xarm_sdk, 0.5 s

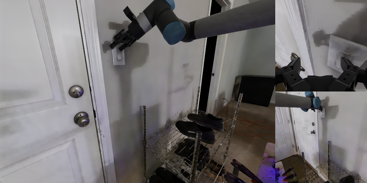R 678 308 543, 68 50 -54, 59 -80 0, 85. Camera 154 553 466, 79 -55 -26, -58 -81 -4
arm.set_servo_cartesian([678.4, 307.9, 543.2, -179.6, -57.6, 36.1])
arm.set_gripper_position(849)

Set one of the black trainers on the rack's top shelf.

arm.set_servo_cartesian([658.9, 304.6, 558.4, -179.8, -57.8, 36.1])
